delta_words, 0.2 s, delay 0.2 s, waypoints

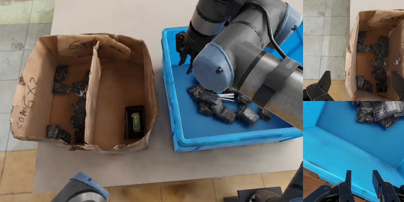R 132 568 353, -9 99 -6, 59 0 -81, 33. L -360 411 225, -6 88 47, 100 2 9, 88. Camera 836, 4 92 38, 100 -4 0

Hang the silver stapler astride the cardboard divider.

R right 152 down 132 away 23 tipnear 2 cw 25 tipleft 4 close 1
